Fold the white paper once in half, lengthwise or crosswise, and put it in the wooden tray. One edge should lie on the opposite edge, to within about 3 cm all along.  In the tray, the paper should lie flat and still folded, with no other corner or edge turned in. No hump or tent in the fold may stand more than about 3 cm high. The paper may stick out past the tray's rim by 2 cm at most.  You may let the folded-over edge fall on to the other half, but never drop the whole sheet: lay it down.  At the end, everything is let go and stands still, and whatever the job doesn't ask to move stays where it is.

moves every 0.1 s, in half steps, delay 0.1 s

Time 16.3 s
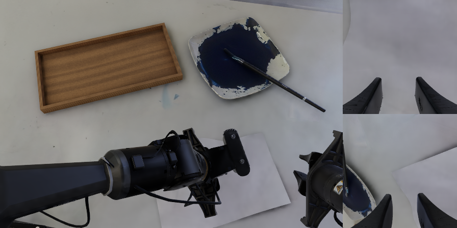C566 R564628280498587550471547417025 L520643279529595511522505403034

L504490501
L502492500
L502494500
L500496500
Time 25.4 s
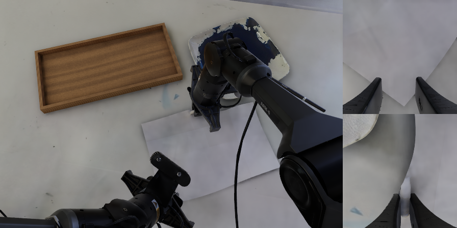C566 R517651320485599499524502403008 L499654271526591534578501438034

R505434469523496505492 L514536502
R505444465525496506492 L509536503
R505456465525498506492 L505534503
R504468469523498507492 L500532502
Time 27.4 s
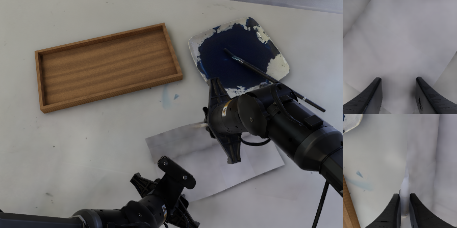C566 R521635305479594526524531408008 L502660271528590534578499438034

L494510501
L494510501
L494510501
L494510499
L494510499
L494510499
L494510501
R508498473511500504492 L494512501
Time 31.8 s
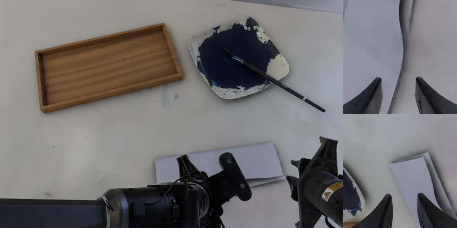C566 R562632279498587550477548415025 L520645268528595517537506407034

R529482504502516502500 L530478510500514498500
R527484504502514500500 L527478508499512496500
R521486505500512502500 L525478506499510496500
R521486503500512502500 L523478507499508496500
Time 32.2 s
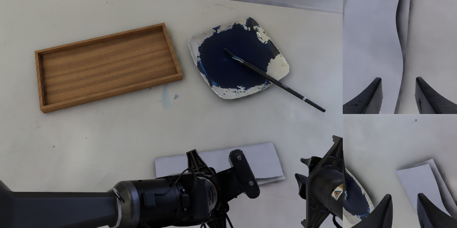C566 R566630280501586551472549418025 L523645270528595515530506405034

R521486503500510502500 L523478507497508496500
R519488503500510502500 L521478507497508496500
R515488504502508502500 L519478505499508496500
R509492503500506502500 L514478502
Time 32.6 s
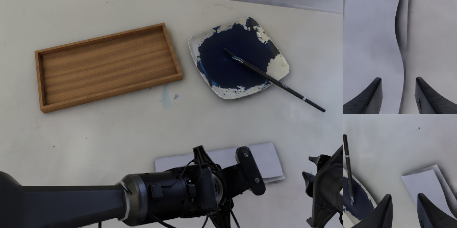C566 R569629280504585552468550420025 L525645271529595513526505404034

R504494501 L512480500
R502494502 L510480499
R502494502 L510480499
R502494502 L510478499
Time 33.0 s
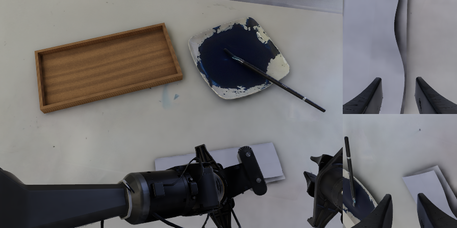C566 R570628280504585552468550420025 L526645271529595513525506403034

R502496502 L510478499
L508480499
L504486499
L502488500
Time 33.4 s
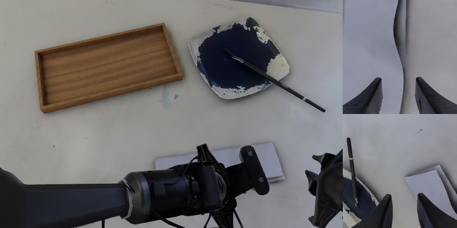C566 R570628280504585552466550420025 L526644271529595512525505403034

L502490500
L502492500
L502496500
hold
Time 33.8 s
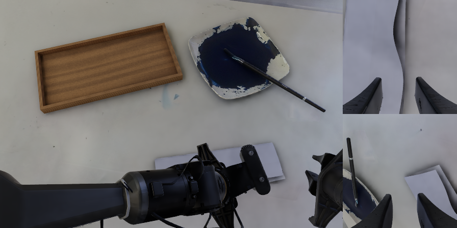C566 R570628280504585552466550420025 L527643271530594513525505403034

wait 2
L512524502496504501500
L527546506494508499500
L536566509492512499510
L540578510492512499510
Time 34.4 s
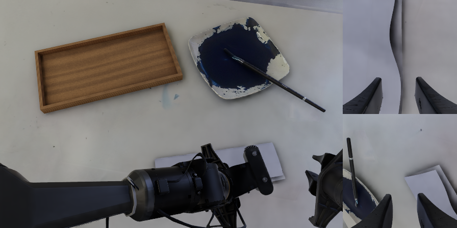C566 R570628280504585552466550420025 L530647271531595509521502402038

L529568508496508499505
L517558506
L509550503
L504548501
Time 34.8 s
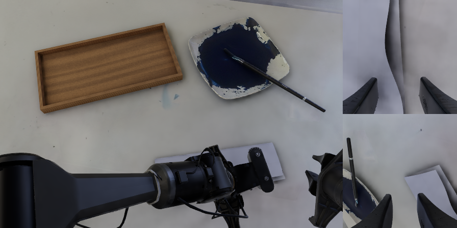C566 R570628280504585552466550420025 L534655272532595506518500402043

L500538502
L496530501
L494522499499500504460
L494520499498500502460
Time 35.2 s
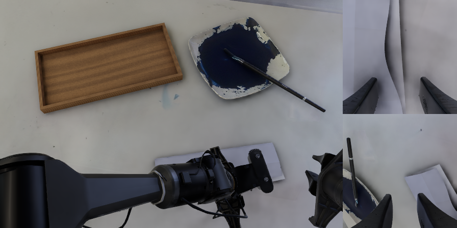C566 R570628280504585552466550420025 L534658272533594506518500402028

L494520499498500502472
L494516501498500502492
L494512501500500502492
L494510501500500502492
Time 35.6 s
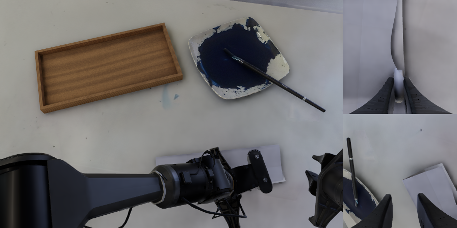C566 R570628280504585552466550420025 L534659272533594505518499402008

L492480503
L491452505
L478422517
L470394531
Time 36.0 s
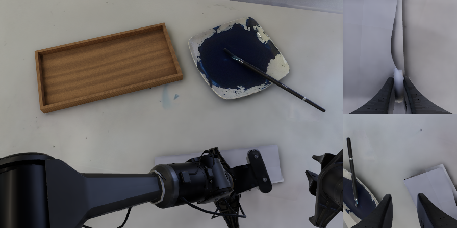C566 R570628280504585552466550420025 L532657272530595504518499402008

L466378545
L463374550
L475408534
L490442514
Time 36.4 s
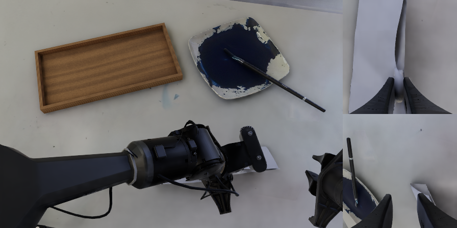C566 R570628280504585552466550420025 L525641281530595505519499402008

L500468500
L505474495
L506474497
L506474497
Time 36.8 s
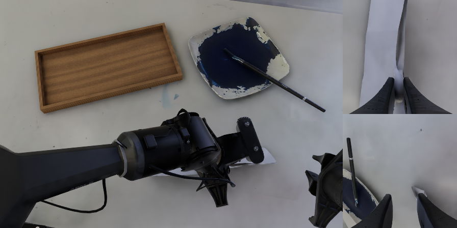C566 R570628280504585552466550420025 L525640281530595505519499402008

L506478497
L506484497
L504492497
hold
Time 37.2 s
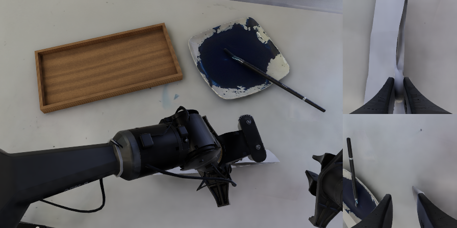C566 R570628280504585552466550420025 L526637281532595505518499402008

hold
hold
hold
L478486517506500501492
L456474533512498500492
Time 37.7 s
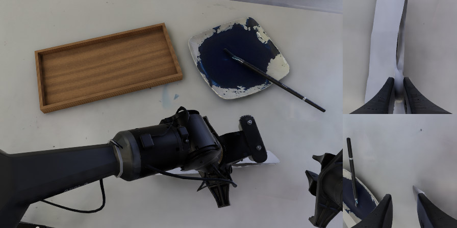C566 R570628280504585552466550420025 L526636281532594505518499402008

L436468548516498502492
L447482540515498504492
L448484544515498504492
L442482547517498504492
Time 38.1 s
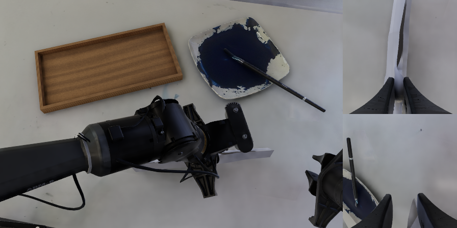C566 R570628280504585552466550420025 L518630286533594512519506402008

L433476552519496503492
L452484542514496502492
L454490547512498502492
L447492554512498502492
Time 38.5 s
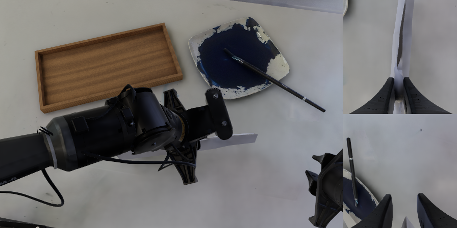C566 R570628280504585552466550420025 L510626293532593520521514403008

L440492561514498502492
L438496572512496502492
L440502576510496502492
L443506577507496503492
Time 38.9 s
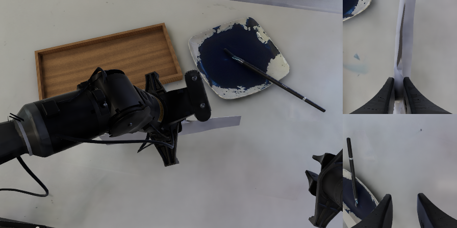C566 R570628280504585552466550420025 L500624303530592526522520405008

L444508575505496503492
L444510573
L446510575504496501492
L465510552
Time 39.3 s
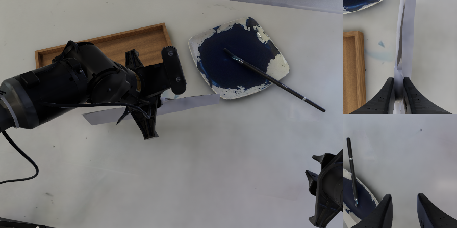C566 R570628280504585552466550420025 L490624315529592528524522405008

L468510555504498501492
L463512564502496502492
L453512576503496504492
L464514556
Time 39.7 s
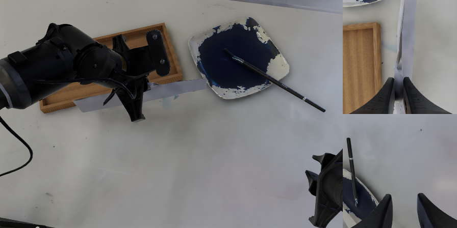C566 R570628280504585552466550420025 L484623324528591531525524406008

L463514552500496502492
L458516559500496502492
L450516570501496504492
L461516550
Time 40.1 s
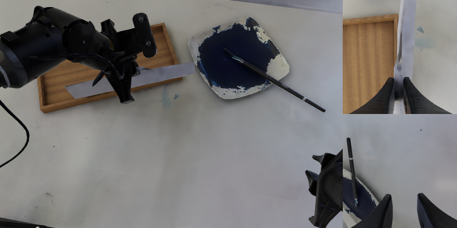C566 R570628280504585552466550420025 L478624334527590533527526407008

L461516550501496504492
L456516557
L447518568500496502492
L459518549
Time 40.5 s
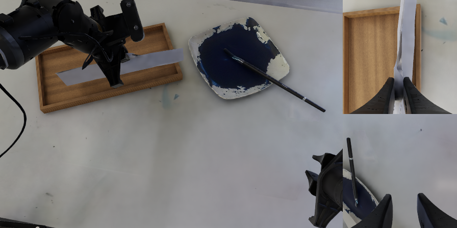C566 R570628280504585552466550420025 L472624343526590535528528408008

L459520549498496502492
L456522555496496503492
L454524555496496503492
L454542543492496501492
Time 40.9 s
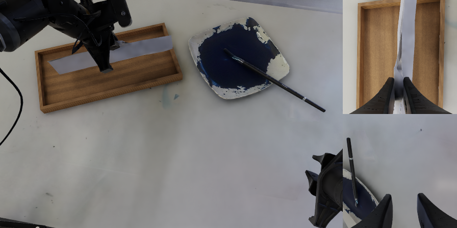C566 R570628280504585552466550420025 L465625352524590536529529409008

L462560528490496499492
L474580504484496498492
L484590486481498497492
L489576483485498496492
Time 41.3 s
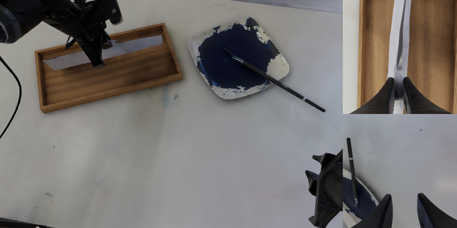C566 R570628280504585552466550420025 L461634354525592531530522407008

L491576479485498496492
L491574479485498496492
L491568483485498496492
L491562483485496496492
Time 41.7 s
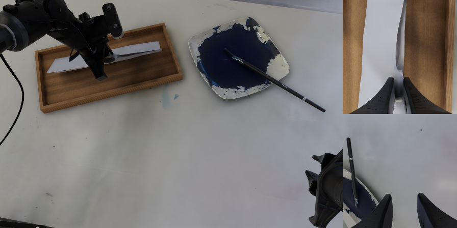C566 R570628280504585552466550420025 L461643351528593524530515406008

L492556485486496498492
L492552487486496498492
L492544489488498500492
L492540489490498499492
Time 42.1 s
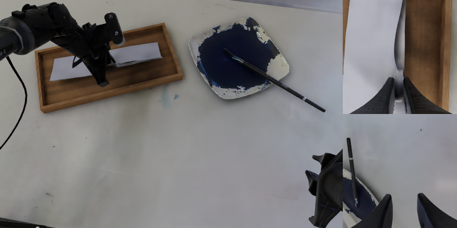C566 R570628280504585552466550420025 L462649349530594519531509405008

L492536487490498499492
L492536487490498498492
L490538485488498498492
L490540485486498500492
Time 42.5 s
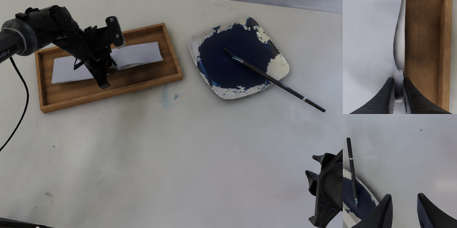C566 R570628280504585552466550420025 L462651349531593517531507405008

L491538483488498500492
L492530487490498501492
L493522491492498501492
L491520491492498501492
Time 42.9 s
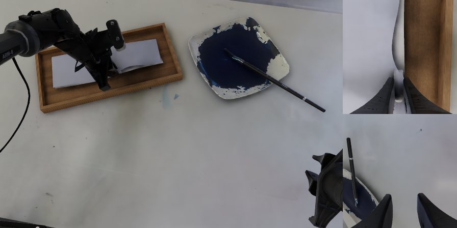C566 R570628280504585552466550420025 L462653348531594515531505405008

L491520491494498501492
L491518493
L491518493494498501492
L493516493
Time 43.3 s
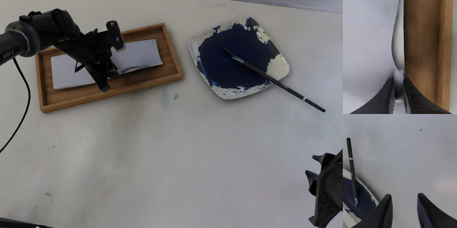C566 R570628280504585552466550420025 L462654348531594514532503405008

L495512495
L497506494
L499502496
L499502496
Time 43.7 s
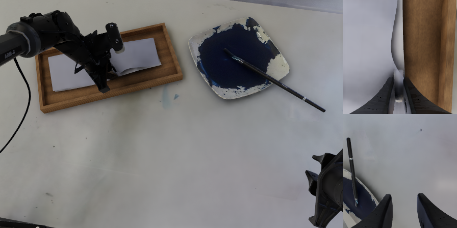C566 R570628280504585552466550420025 L461655347531594513532502405008

hold
hold
hold
hold
L500498500500500500520
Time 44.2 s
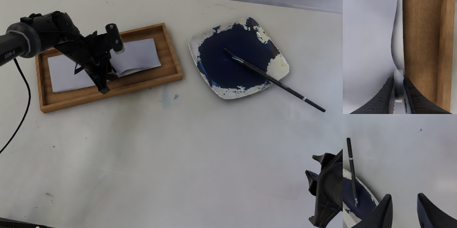C566 R570628280504585552466550420025 L461656347531594512532502405008

L500500500500500500520
L500500500500500500514
hold
hold
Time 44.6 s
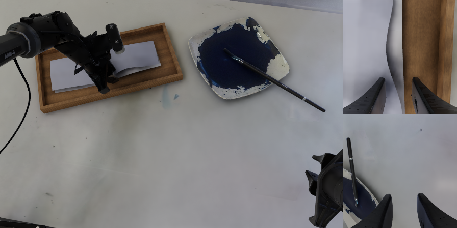C566 R570628280504585552466550420025 L461656347531594512532502405027

hold
hold
L500474500
L498448498502500500500
L494420489508500499500
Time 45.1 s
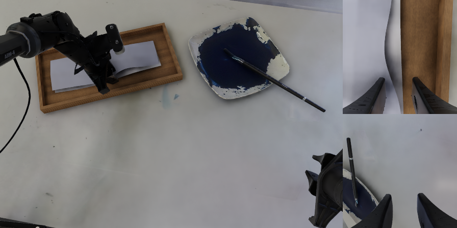C566 R570628280504585552466550420025 L461654346531594510532500405027

L490398485518500499500
L484390474522500499500
L478392463524500498500
L476392459526500498500
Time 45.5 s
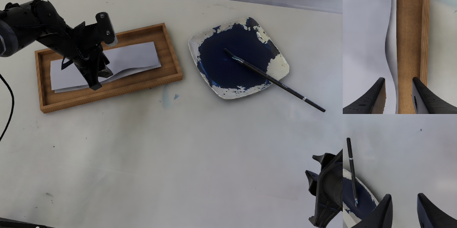C566 R570628280504585552466550420025 L459638341533592519532508406027

L475392457526502498500
L484426474520502499500
L490462489512502500500
L496488499507502503500
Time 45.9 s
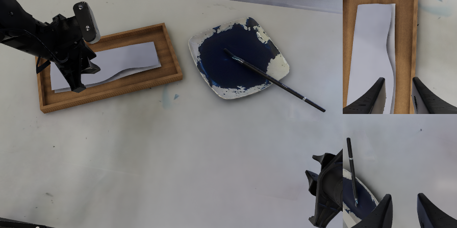C566 R570628280504585552466550420025 L457625336535589528532517407027

L496494503
L497492505
L497492505
L499492504
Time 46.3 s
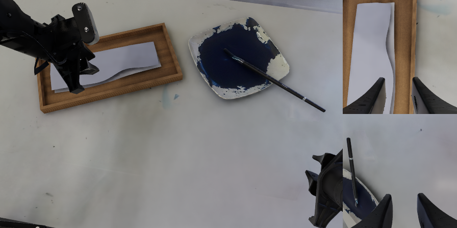C566 R570628280504585552466550420025 L456625336534590528531517407027

L499494504
L501496504
hold
hold
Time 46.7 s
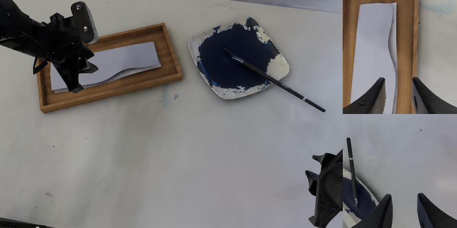C566 R570628280504585552466550420025 L456624336533589530531519407027

hold
hold
hold
hold
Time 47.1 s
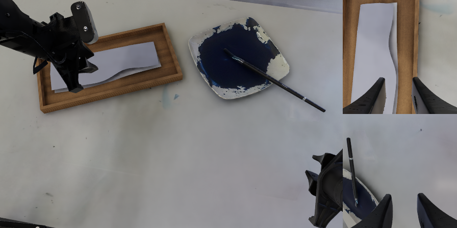C566 R570628280504585552466550420025 L456624336533589530531519407027

hold
hold
hold
hold
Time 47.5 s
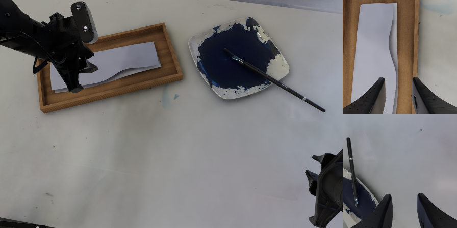C566 R570628280504585552466550420025 L456624336533589530531519407027

hold
hold
hold
hold
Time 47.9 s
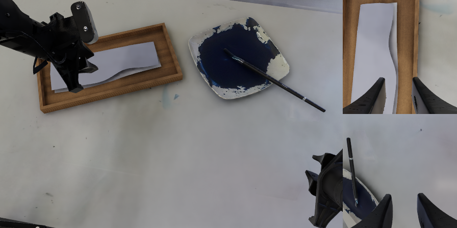C566 R570628280504585552466550420025 L456624336533589530531519407027

done
